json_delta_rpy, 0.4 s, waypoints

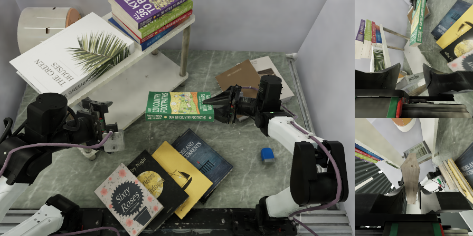R 302 -116 227, 25 96 -15, -47 -2 -88, 28. L 205 150 316, 55 -72 -41, -68 -11 -72, 64. Camera -180 6 957, 52 -4 -86, -1 -100 4

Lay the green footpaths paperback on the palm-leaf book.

{"right": {"position": {"x": 31.9, "y": 17.1, "z": 14.1}, "rotation": {"roll": 1.1, "pitch": 2.0, "yaw": -3.9}, "grip": 0.20}, "left": {"position": {"x": 34.9, "y": -47.1, "z": 21.6}, "rotation": {"roll": 3.0, "pitch": -9.3, "yaw": -0.9}, "grip": 0.74}}
